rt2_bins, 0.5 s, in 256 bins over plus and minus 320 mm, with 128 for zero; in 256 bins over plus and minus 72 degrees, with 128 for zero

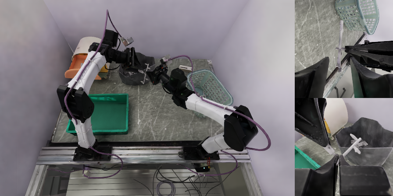R 378 1 282, 76 64 -1, 63 -75 -17, 5. L 395 52 289, 21 -83 -52, -30 -56 77, 42. Camera -125 37 852, 51 -4 -86, -1 -100 4

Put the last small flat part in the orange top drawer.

0 128 128 128 128 128 128 254 128 128 128 128 128 128 137
